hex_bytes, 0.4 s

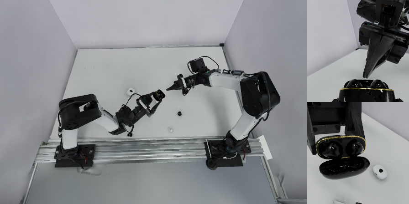R 71 707 475, -93 34 -17, -31 -42 85, 0. L 1 700 418, 74 -11 66, 66 23 -71, 54. Camera 876, -1 87 49, 100 2 0

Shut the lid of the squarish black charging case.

7DA79D8E180C8037FEFFF8008008008008008008BB
